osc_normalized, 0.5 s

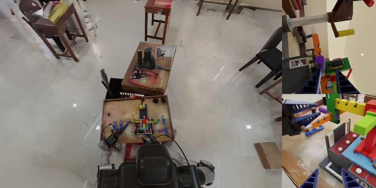R 317 9 104, 68 66 -32, 67 -73 -8, 35. L 427 153 125, 70 -69 19, -20 7 98, 24. Camera 51 19 1338, 50 -1 -87, -4 -100 -2

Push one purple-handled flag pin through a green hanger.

[0.000, 0.000, 0.000, 0.000, 0.000, 0.000, 0.31, 0.032, -0.040, 0.006, 0.003, 0.006, -0.011, 1.00]
